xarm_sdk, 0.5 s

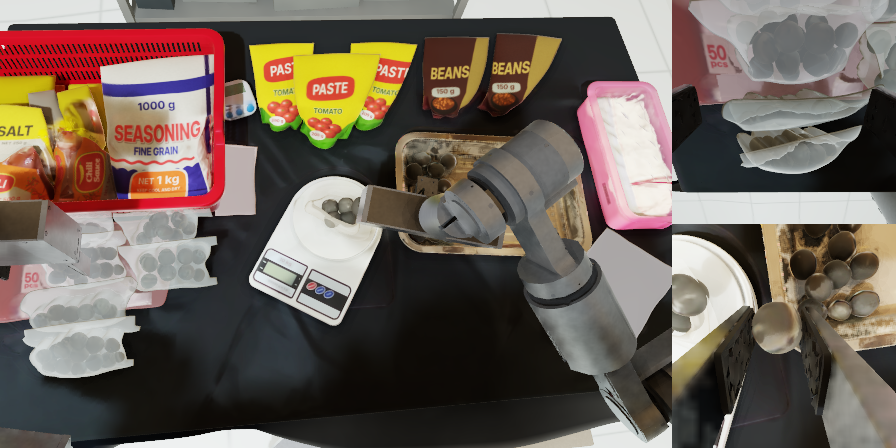R 526 -81 109, 32 -7 -94, -26 -97 -2, 24. L 481 419 135, 1 0 -100, -1 -100 0, 94. Camera 285 101 784, 34 -10 -94, -9 -99 8
right.set_servo_cartesian([525.8, -80.6, 109.1, -178.9, -19.1, -15.1])
right.set_gripper_position(221)
left.set_servo_cartesian([480.8, 419.4, 134.6, 179.9, -0.5, -0.7])
left.set_gripper_position(849)

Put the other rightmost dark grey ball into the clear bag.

right.set_servo_cartesian([515.4, 14.9, 109.3, -178.3, -21.2, -20.0])
right.set_gripper_position(210)
left.set_servo_cartesian([480.7, 419.5, 134.6, 179.8, -0.6, -0.8])
